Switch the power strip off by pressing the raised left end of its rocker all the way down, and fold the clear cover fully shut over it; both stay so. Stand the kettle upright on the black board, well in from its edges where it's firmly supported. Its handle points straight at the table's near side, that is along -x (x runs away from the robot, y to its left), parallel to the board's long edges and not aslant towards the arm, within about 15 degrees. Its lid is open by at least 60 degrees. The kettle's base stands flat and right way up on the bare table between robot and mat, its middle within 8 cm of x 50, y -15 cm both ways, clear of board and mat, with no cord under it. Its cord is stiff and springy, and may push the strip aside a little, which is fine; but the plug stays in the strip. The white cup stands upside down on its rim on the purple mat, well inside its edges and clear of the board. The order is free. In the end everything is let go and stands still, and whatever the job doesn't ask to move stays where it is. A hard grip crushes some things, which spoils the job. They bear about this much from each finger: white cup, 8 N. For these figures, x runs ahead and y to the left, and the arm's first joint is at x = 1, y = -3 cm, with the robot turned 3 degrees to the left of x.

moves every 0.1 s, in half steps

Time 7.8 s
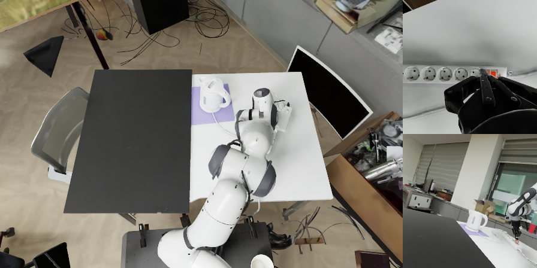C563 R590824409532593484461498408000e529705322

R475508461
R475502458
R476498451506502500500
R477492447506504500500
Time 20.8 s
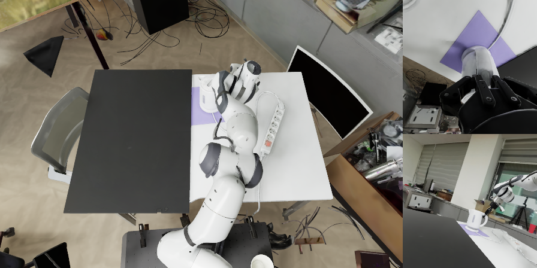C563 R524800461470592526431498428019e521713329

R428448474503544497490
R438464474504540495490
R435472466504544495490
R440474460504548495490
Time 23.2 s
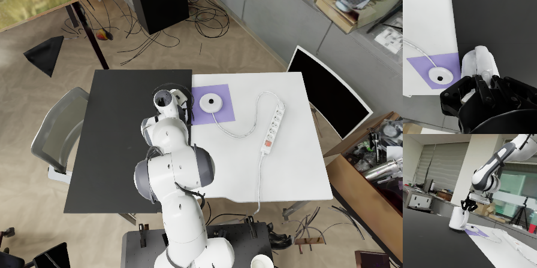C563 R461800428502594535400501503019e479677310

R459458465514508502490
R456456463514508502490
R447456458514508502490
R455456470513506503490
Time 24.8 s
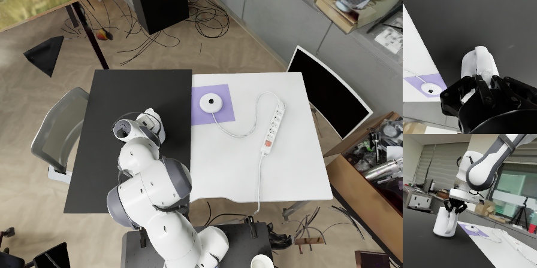C563 R430803399507593537401504509019e465672296

R475498492509502508490
R475500495508500506490
R479500498508500506490
R482504503508500506490
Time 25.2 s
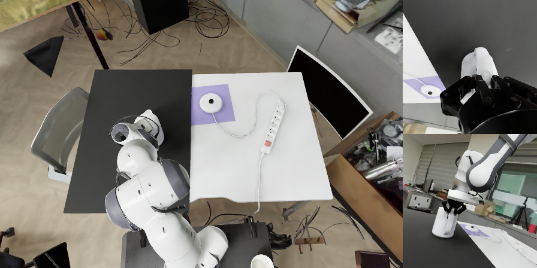C563 R428805397507593537401503510019e464672295

R484506507508500506490
R487512510508500506490
R487516510506500505490
R488514511506500505490
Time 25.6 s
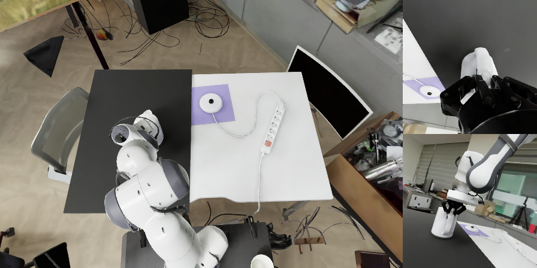C563 R428805397506592538401502510019e463672295

R489514509507500504490
R489512509506500502490
R491512511506500502490
R492510509505500504490
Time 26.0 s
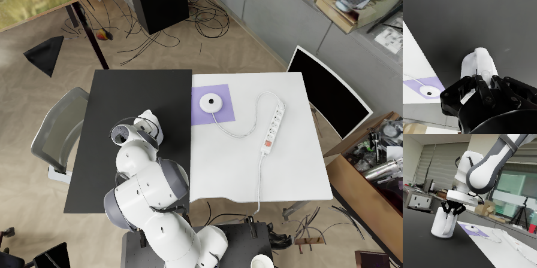C563 R427805397506592538401502510019e463672295

R492510509505500504490
R492510509
R495508506
R498506506
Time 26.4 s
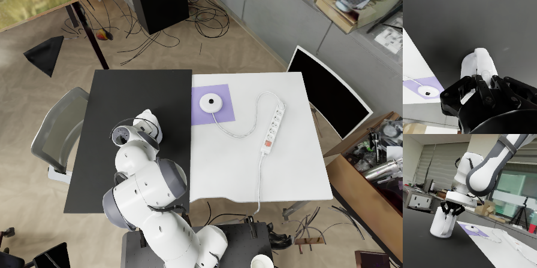C563 R426806397504592540401500510019e462673295

R499504504
hold
hold
hold
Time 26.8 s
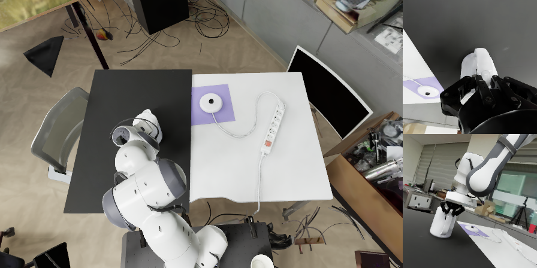C563 R426806398504592540401500510019e461673296

R500502503500500500540
R500502503500500500540
R502502501500500500539
R499494504500500500530
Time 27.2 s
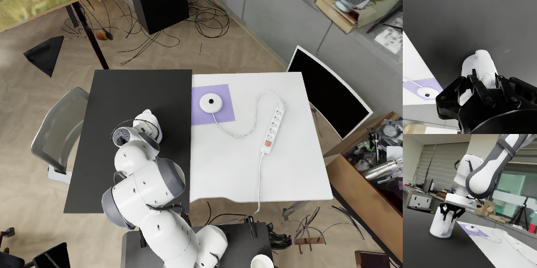C563 R427809397504592539400501510042e461674296

R498486506502500501520
R496482507502500501511
R499484504
R502488501
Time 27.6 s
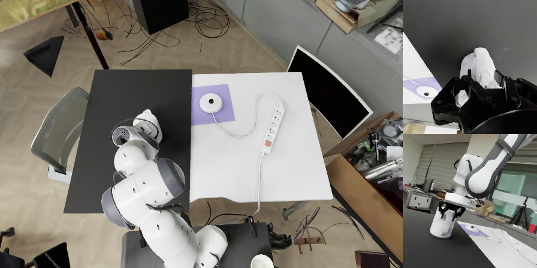C563 R426808398504591540400500510058e460674296

R504490498
R505494497
R505496494
R506500492
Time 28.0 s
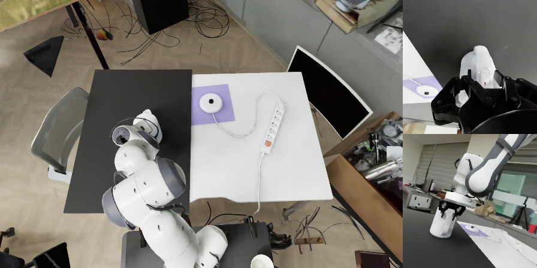C563 R426807399503591541400499510058e461674296

R505502491
R505502491
R501476480
R499448470
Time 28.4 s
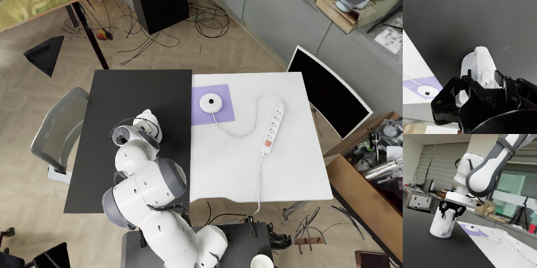C563 R426806398504591540401500510058e462673295

R504426464
R509416461
R540432471496496499500
R567452483493492499500
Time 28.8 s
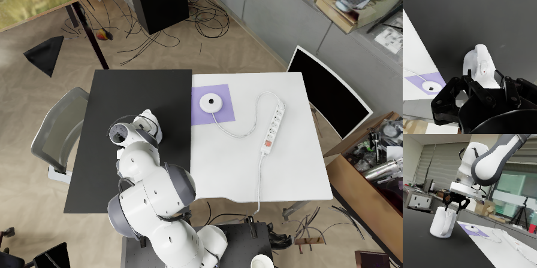C563 R428795395504592540400500509058e468667289

R578472495492492501500
R587484505490492502500
R587490508490490502500
R585492511490490502500
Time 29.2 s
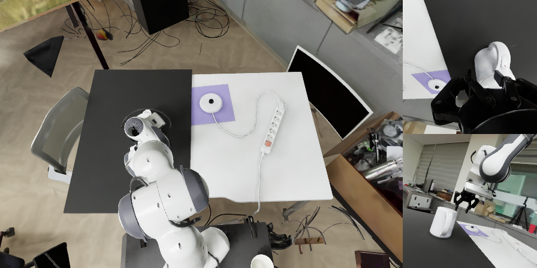C563 R443792396503593536400501505058e476664287

R557496506493492502500
R555496512493492502490
R557500519493490502490
R566500527493490502493
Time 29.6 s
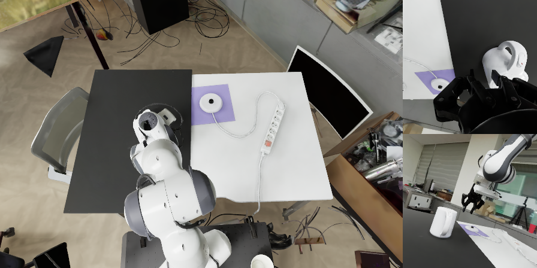C563 R453791398501594533400501501048e479664288

R575504542496490502500
R574506555496490502500
R568508562499490502500
R562514576499490502500
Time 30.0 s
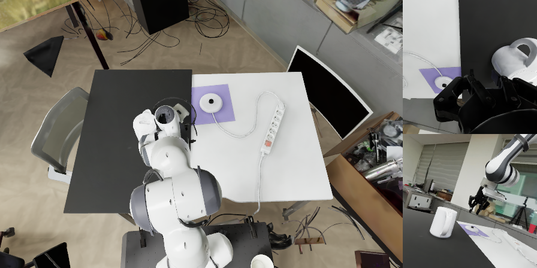C563 R465791403499595532400500496048e482664290

R557524585499490502500
R556530592500490500500
R536530575500494500500
R538532576500494500500
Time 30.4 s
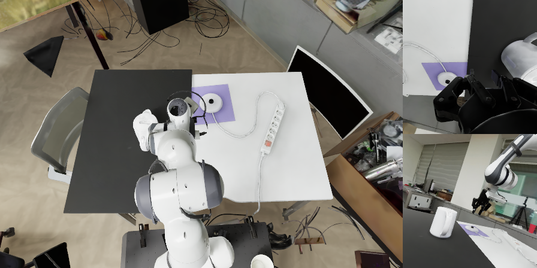C563 R475792411498595532400501492048e484667296

R540532580500494503500
R550530589500492503500
R541526576500494503500
R544530579502494501500
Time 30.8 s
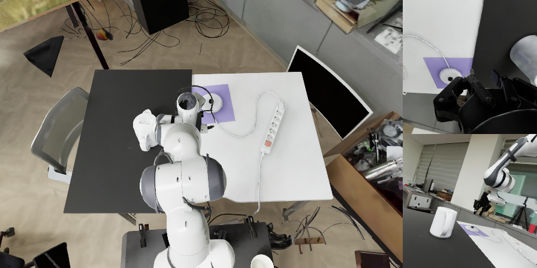C563 R482794420497595532401501488048e486670302

R544532581500492503500
R549534588500492503500
R539530575500494503500
R542532580500494503500
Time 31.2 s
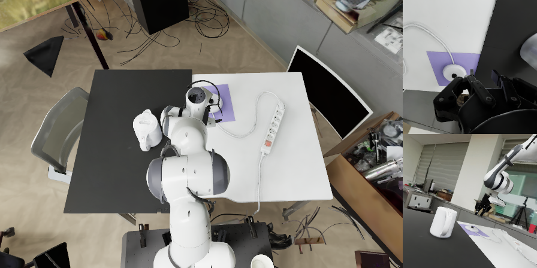C563 R490795427496595532401501485048e489674308

R543534583500492503500
R549534591502492504500
R539532575502494504500
R544536579502494504500
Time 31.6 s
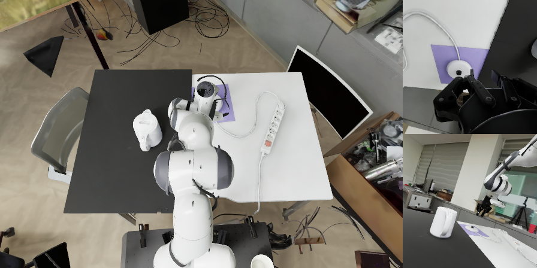C563 R497797436495594532402501481048e493679314

R544538581502492504500
R550540592502490504500
R536536578502492504500
R538542582505492504500
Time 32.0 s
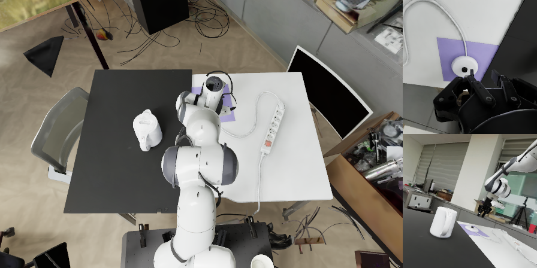C563 R505799444494594532403501477048e497685319

R536548585508488506500
R537550589508486506500
R531546575508490506500
R526548572508490506500
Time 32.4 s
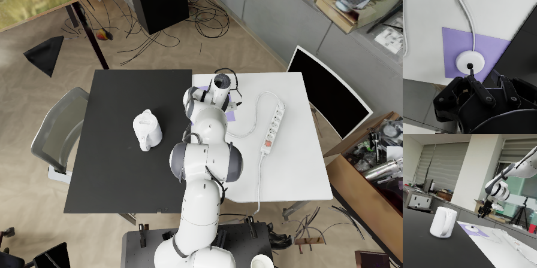C563 R511803452491593535404501471048e501693324

R516548565509490508500
R510548563509490508500
R509546557508490506500
R509542552508492506500
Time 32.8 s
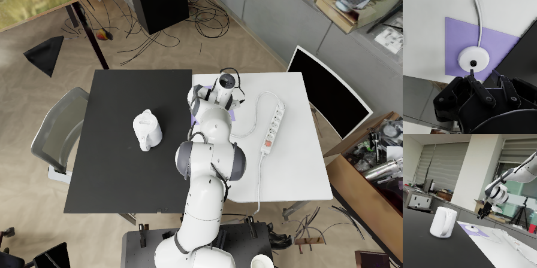C563 R513806458488592537406501466048e505699328

R507538545506494505500
R505536541506494505500
R503534537506494505500
R503534534506494505500
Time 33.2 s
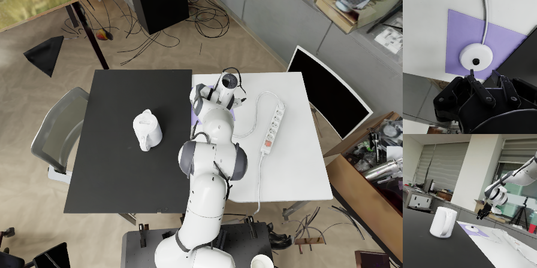C563 R514808461486591539407501463048e507703329

R504534532505496507500
R502532528503498505500
R501530524
R497526519
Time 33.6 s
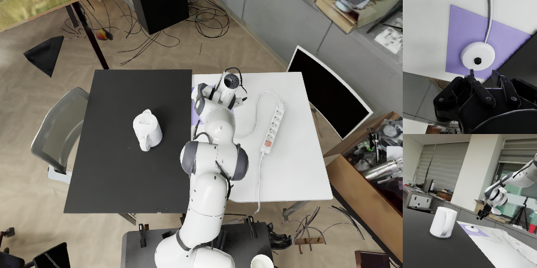C563 R515809463485591540407501462048e508705330

R496526517
R496524515
R497524513
R498522512
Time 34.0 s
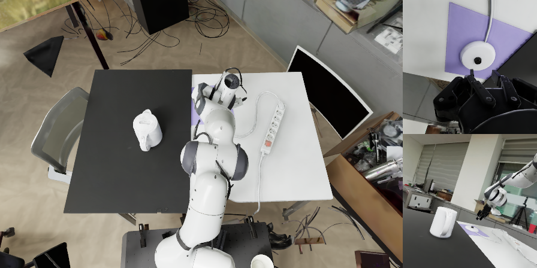C563 R515810464484590540408500462048e508707331

R498518509
R499508507
R499500504
R499496502
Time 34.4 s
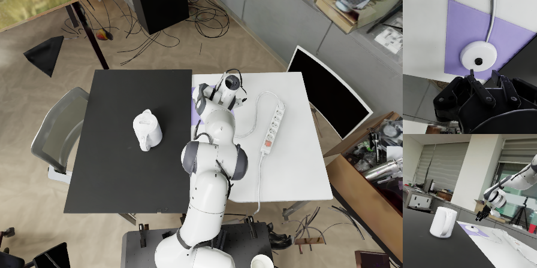C563 R515812465483590540407500462048e508710332

R498494499
R498496496
R498498496
R501498496
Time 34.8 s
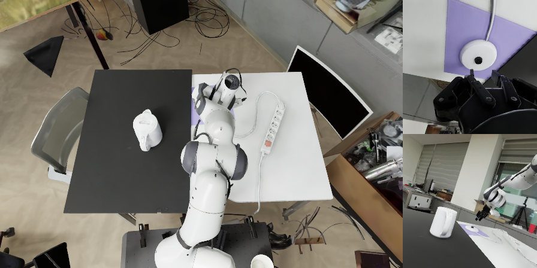C563 R515812466483590541408500462048e508710332

R501498496
R502498494
R502498494
R502498494
R502498494
R502500494
R501500496
R501498496
R500498494
R500500494
R498500496
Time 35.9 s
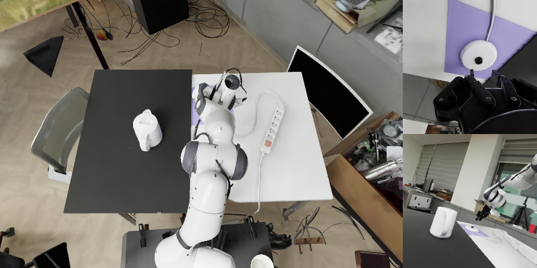C563 R515812465483590540408500462048e508709332

R498500496
hold
hold
hold
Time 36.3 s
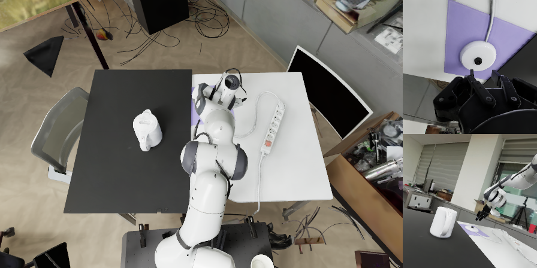C563 R515812465483590540408500462048e508709332

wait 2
R494528513
R488556524
R489556525
R489568538
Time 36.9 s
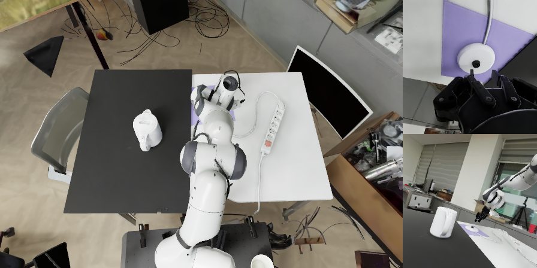C563 R513816464483591538408499461048e507711333

R493566546
R498560548
R500556550
R503550547
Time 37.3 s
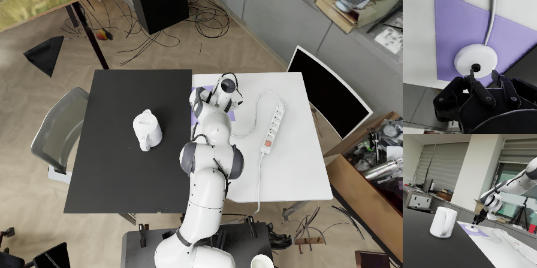C563 R511824467482591538408499461048e506719335

R504542542
R503538539
R504532535
R507530532
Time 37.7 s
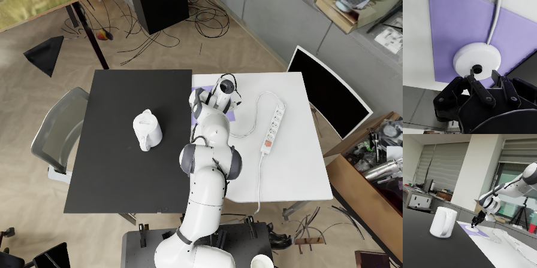C563 R510828469482590539408498462048e506725337

R507528529
R507530529
R508528528
R509524523
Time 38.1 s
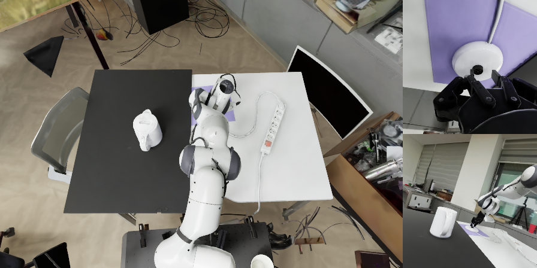C563 R509830471482590539408498461048e505728337

R510520522
R511516517
R511514517
R511514515
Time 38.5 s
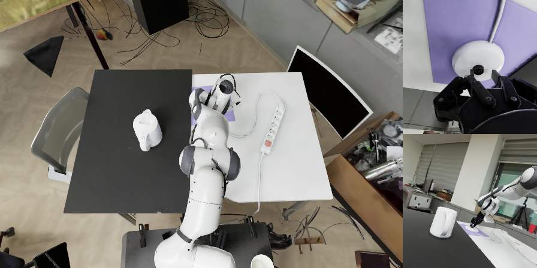C563 R509831472482590539408498461048e505730338

R511514515
R511510515
R509500518
R507490516
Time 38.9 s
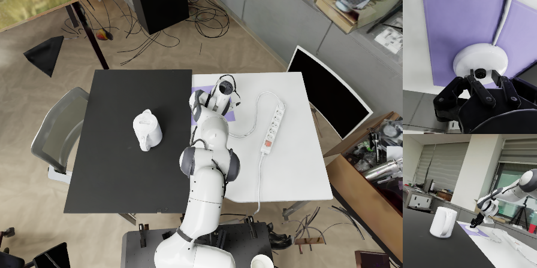C563 R510833472483590539408499462048e505733338

R504490511
R500490506
R499492502
R497494500
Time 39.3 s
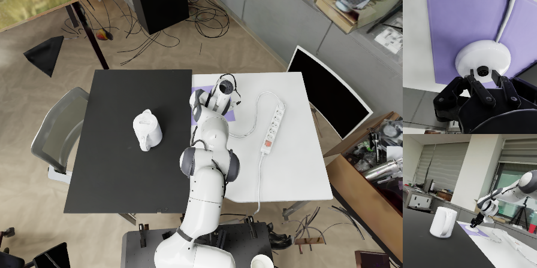C563 R511832474484590540407500462048e505735338

R497496497
R497498497
R497498497
R497498497
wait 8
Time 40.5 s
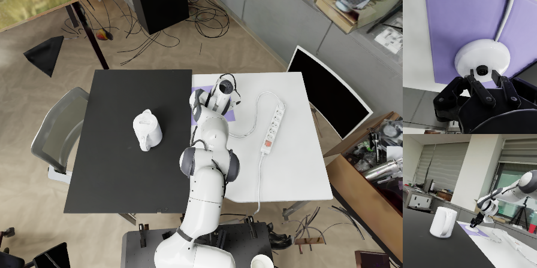C563 R510832474483590540407500462048e505735338

R501500496500500500460
R501500496500500500460
R501500496500500500460
R503498497500500500465
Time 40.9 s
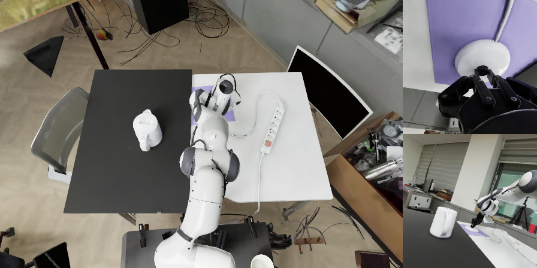C563 R511832474483590540407500462028e505734338

R501498498500500500473
R500498500500500500473
R500500500500500500473
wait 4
R500478497
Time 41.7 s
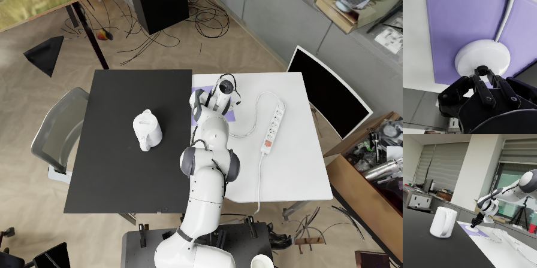C563 R511832473483590540407500462028e505733338

R501458493
R504446467
R508442441
R508450431
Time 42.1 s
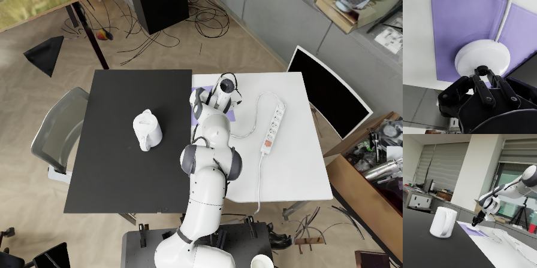C563 R511827470483590540407499463028e507725336

R509464411501496498490
R508474400501492498490
R510480398503492500490
R511484394503492500490
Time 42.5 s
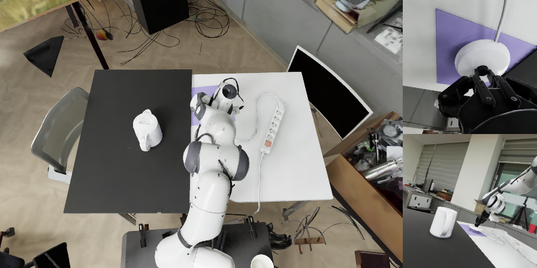C563 R512824458482591538409499460028e510710332

R512486393503492500490
R512486395503492500490
R514486397506492500490
R515486398506492500490
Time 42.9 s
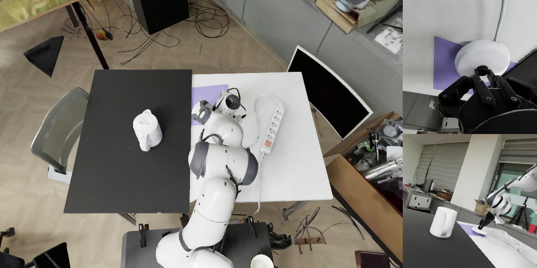C563 R513824443480591537411498455028e515700325

R517486402506492500490
R519486403504492498490
R520486405506492500490
R521484410506494500490
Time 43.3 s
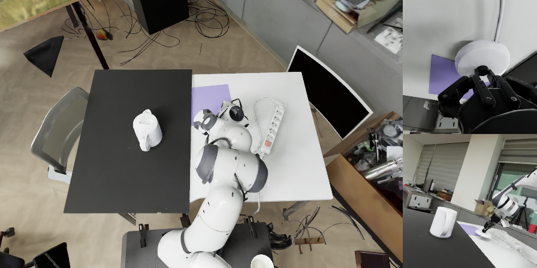C563 R514824427477591535414498450028e520692318

R522484412507494498490
R524486413507494498490
R524486416505494497490
R524486416505496497490
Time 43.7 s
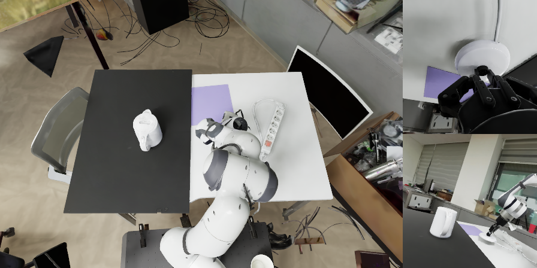C563 R515825413475591534417497445028e526687311

R527486415505496497490
R525486424507496498490
R528496429507498498490
R527504439507500498490
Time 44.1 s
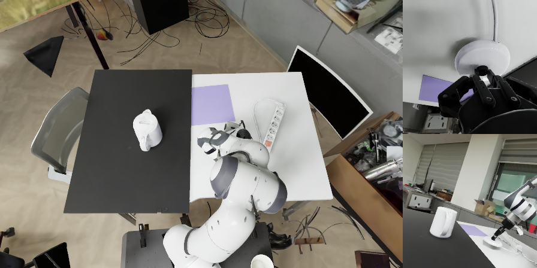C563 R516825398473591533419497441028e530683304

R527508455507502498490
R524512471507504498490
R523512485507504498490
R521512497507506498490
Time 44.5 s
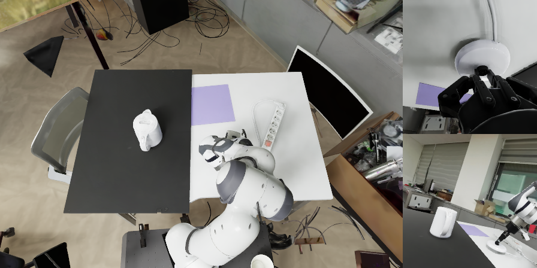C563 R517828389473591532420497440028e534682300

R520512507507506498490
R520512514507506498490
R519508521508506499490
R521510525508508499490
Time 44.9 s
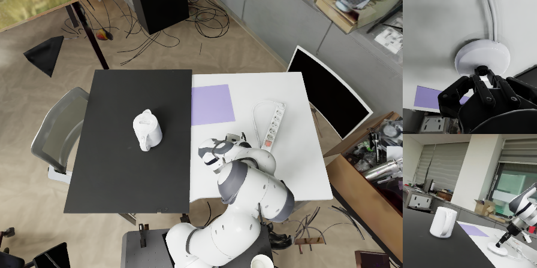C563 R517830386473591532420498440028e535683299

R521512528508508499490
R522516529508508499490
R522518529507506501490
R522514529506506500490
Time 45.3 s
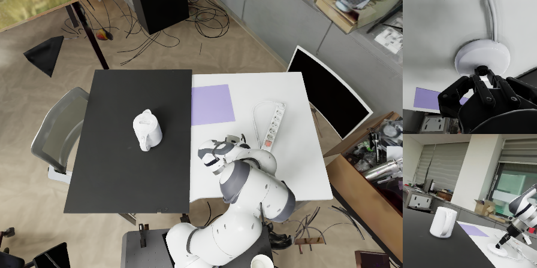C563 R517832385473591532420497440028e536684300

R525510532507506498490
R526504535507506498490
R528504534507506498490
R527504533507506498490
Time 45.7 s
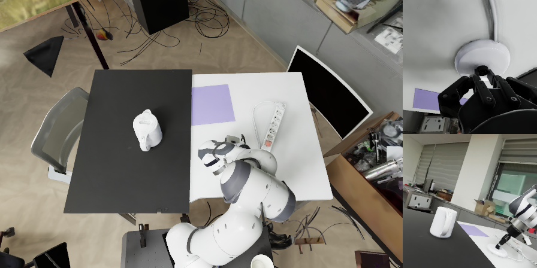C563 R517832385473591532420498440028e536685300

R527504533507506498490
R524504531506506500490
R518506525504504501490
R510504516
